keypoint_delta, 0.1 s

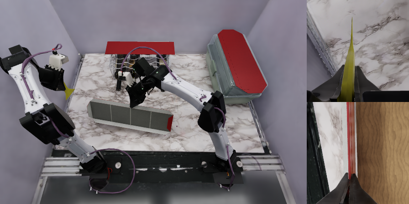R -108 680 366, -73 65 -21, 17 47 86, 2. L -435 624 434, 21 87 46, 92 -1 -39, 7. Camera 852, 0 87 49, 100 0 0

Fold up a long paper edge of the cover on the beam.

R500526535496491497494489488 L500500500493500503507500497
